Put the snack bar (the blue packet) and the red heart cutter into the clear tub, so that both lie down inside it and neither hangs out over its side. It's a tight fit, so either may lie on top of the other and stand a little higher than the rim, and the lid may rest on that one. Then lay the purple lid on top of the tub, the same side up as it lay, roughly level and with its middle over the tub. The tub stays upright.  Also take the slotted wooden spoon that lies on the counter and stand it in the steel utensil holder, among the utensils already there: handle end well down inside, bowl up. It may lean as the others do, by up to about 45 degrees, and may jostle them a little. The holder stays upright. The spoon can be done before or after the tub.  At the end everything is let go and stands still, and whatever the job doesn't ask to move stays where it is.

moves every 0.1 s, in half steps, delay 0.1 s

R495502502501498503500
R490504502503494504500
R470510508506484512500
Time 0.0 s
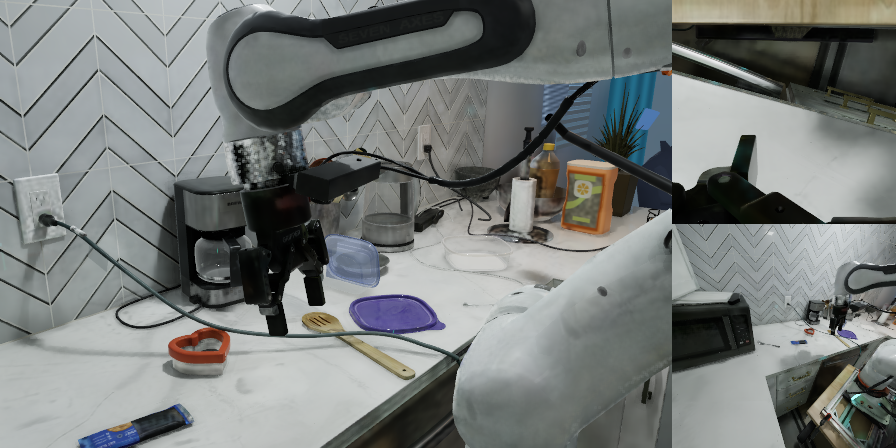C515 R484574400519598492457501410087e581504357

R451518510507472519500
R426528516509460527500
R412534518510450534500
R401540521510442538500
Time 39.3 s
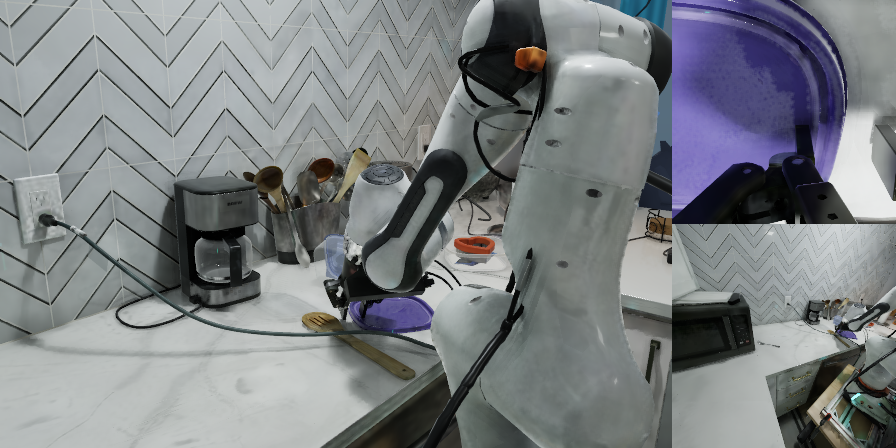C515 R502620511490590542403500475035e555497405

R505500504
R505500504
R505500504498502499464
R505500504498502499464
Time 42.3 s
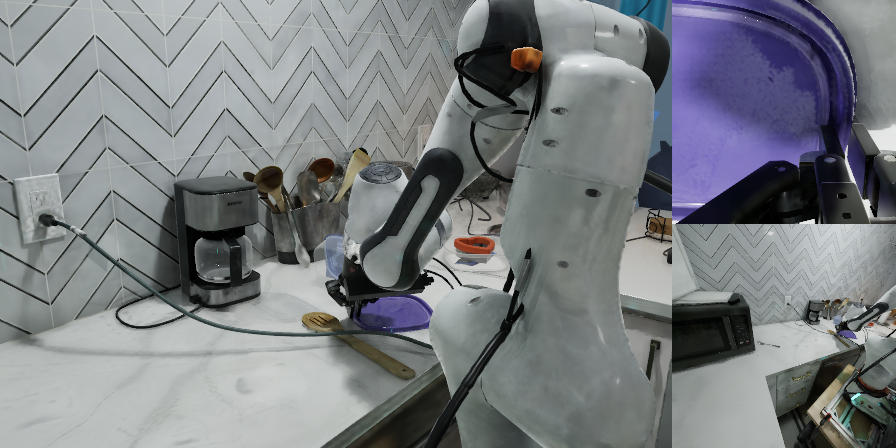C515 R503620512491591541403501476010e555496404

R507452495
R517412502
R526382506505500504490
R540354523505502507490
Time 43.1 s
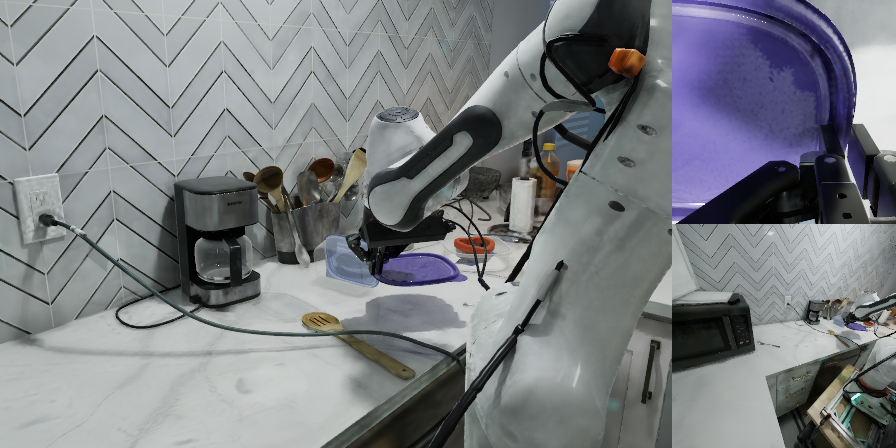C515 R517592517494591541402503480010e573498393

R582430644504506506490e489510564
R580456662503508504490e468512594
R580464676504508497490
R583466684505510494490
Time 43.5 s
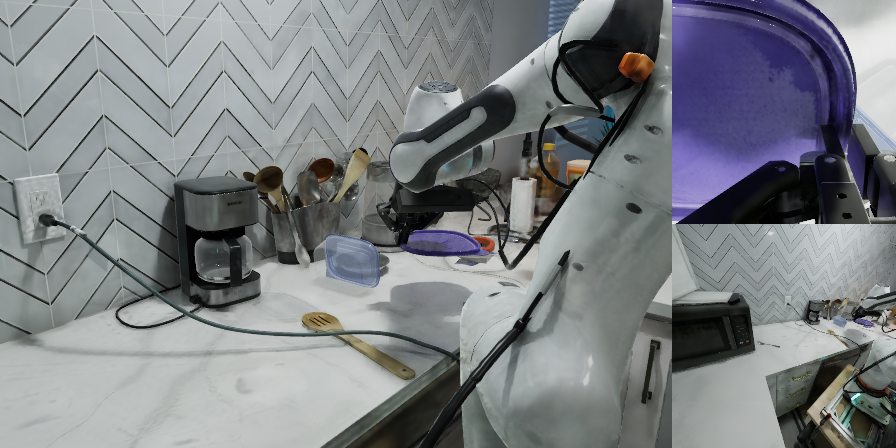C515 R531587536491591540402497483010e577503400

R586464686507510495490
R591468685506510496490
R596478684505510498490
R600496685506510501490
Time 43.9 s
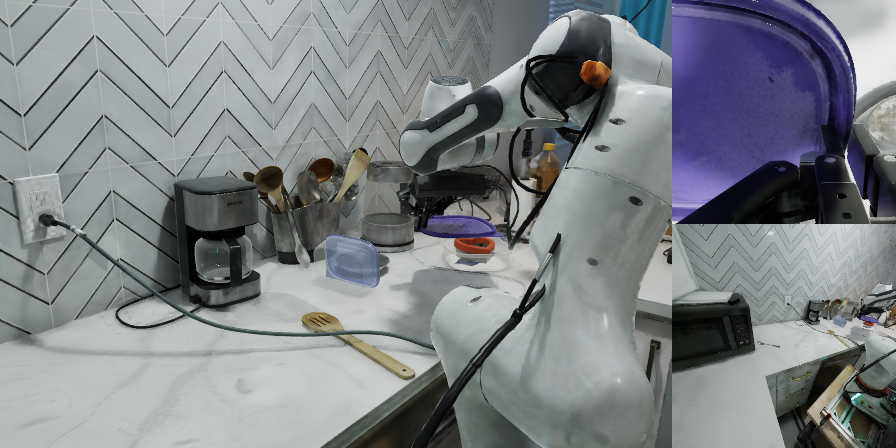C515 R545584558496591540401501488010e576510417

R605510688506510501490
R601530682506508501490
R600542675506508501490
R583548651507508499490
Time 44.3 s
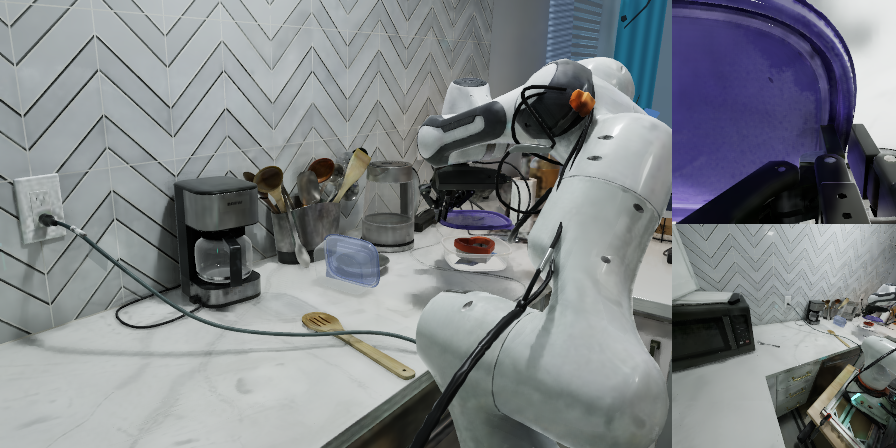C515 R561588579496592540400499492010e577525433

R570548631508508497490
R550532599507506495490
R534514576508506493490
R522492555509506491490
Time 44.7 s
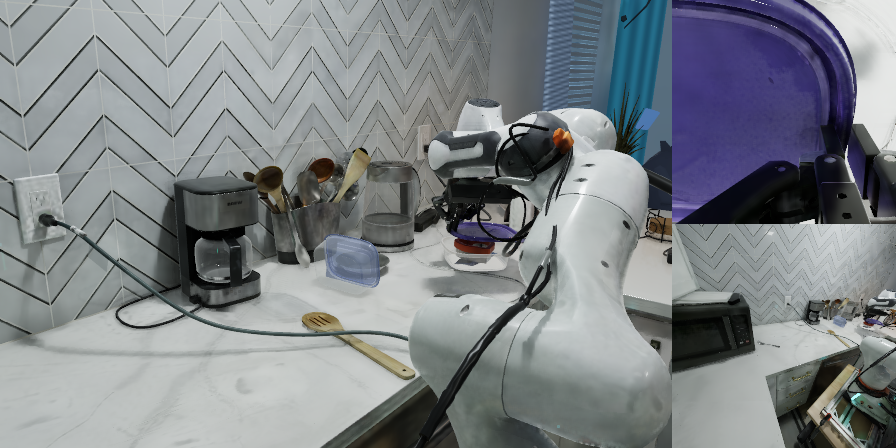C515 R568599591494592539400496493010e575540444

R518476542510504489490
R516468532510504489490
R516468527510504489490
R515470525508504488490
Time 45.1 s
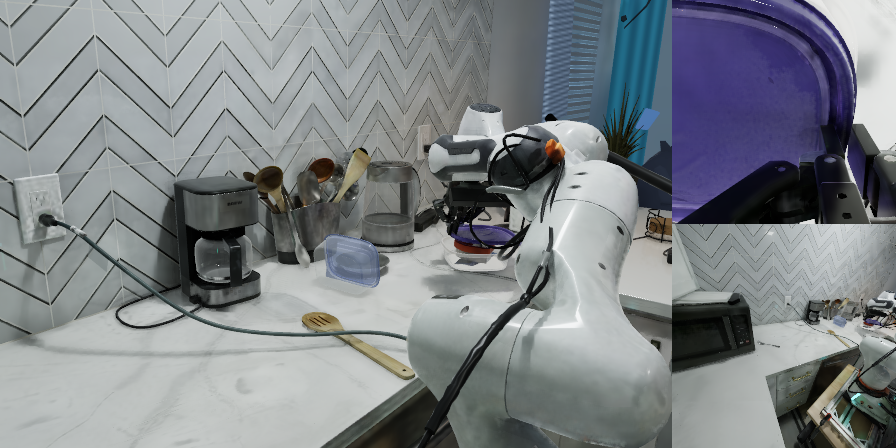C515 R569599594494592539400496493010e574544447

R511472523508504488490
R508478521506504492490
R504486515504504495490
R505494509
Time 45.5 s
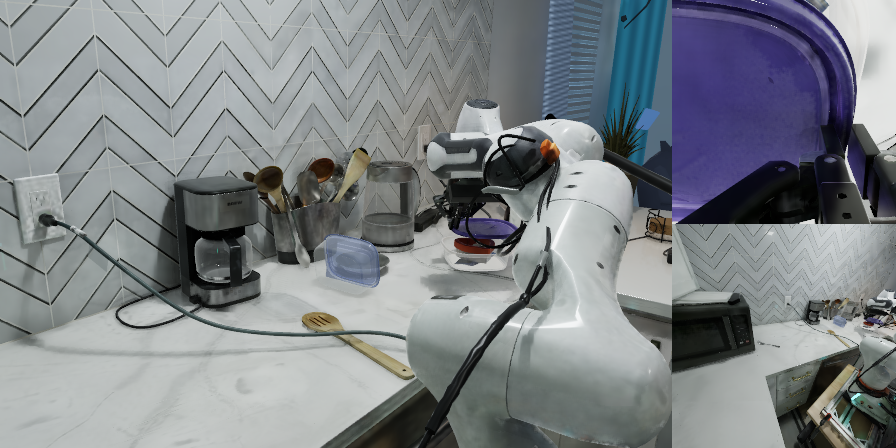C515 R570596596498591542400500494010e572544448

R505500503
R504502500
hold
hold
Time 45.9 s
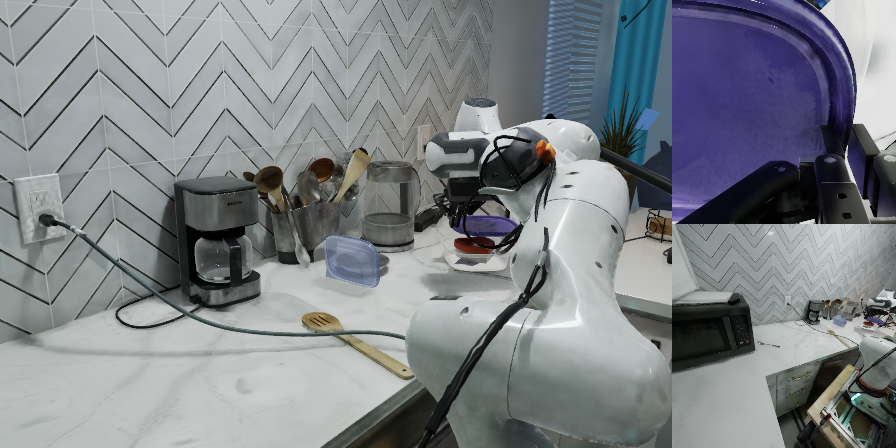C515 R570596597499591542400501495010e571544448

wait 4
R496502500
R491504500
R482514500500496500490
R473522500500494500490
